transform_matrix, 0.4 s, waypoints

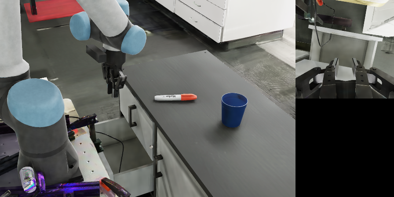R 271 270 358, -12 -5 -99, -15 99 -3, 27. Camera -57 -726 1023, 35 76 -56, 91 -42 0
matrix: -0.982 -0.147 -0.118 0.271 -0.142 0.989 -0.049 0.270 0.124 -0.032 -0.992 0.358; gripper: 0.027

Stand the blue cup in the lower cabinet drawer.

matrix: -0.932 -0.336 -0.138 0.348 -0.332 0.942 -0.053 0.179 0.148 -0.004 -0.989 0.451; gripper: 0.071
